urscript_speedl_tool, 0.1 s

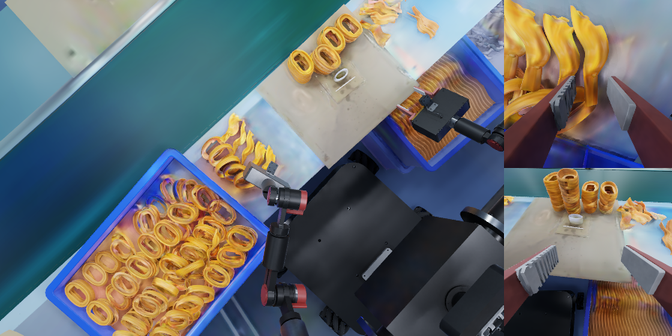R 487 1393 263, -56 64 52, 68 0 74, 70. L 45 1481 38, -4 97 23, 86 15 -49, 32. Camera 1530, 0 100 4, 100 0 0

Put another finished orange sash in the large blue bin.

speedl(in_tool([0.000, 0.000, 0.000, 0.00, 0.00, 0.00]), a=5) # right
rq_move(0) # right
speedl(in_tool([-0.005, 0.005, 0.047, 0.00, 0.00, 0.00]), a=5) # left
rq_move(136) # left
